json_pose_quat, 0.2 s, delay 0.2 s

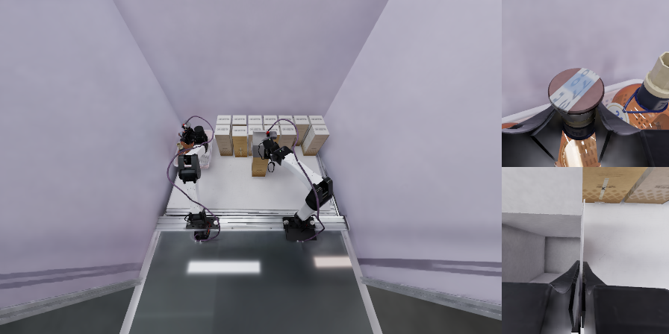R 387 -112 227, 76 0 -65, 1 -100 0, 3. L 548 491 204, 29 96 -1, 96 -29 0, 33. Camera -165 11 956, 53 -1 -85, 0 -100 1
{"right": {"position": [0.387, -0.112, 0.227], "rotation": [0.000, -0.909, -0.003, -0.417], "gripper": 0.003}, "left": {"position": [0.548, 0.491, 0.204], "rotation": [0.421, -0.571, -0.421, -0.566], "gripper": 0.033}}

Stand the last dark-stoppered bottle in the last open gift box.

{"right": {"position": [0.385, -0.113, 0.227], "rotation": [-0.001, -0.910, -0.003, -0.415], "gripper": 0.000}, "left": {"position": [0.548, 0.492, 0.198], "rotation": [0.422, -0.577, -0.416, -0.562], "gripper": 0.000}}
